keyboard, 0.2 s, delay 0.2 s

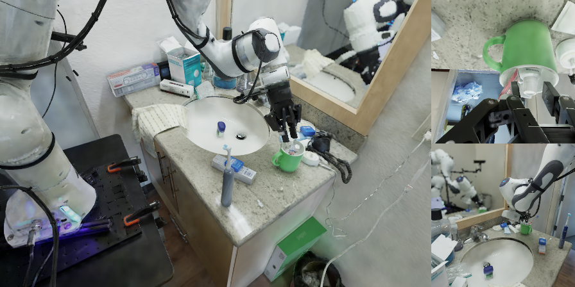R 240 493 542, 30 77 -56, 84 6 54, 33. Camera 606, 1 70 72, 100 -2 0

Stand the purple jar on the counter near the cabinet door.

> a16 f15 w22 i3 e1 j1 x1
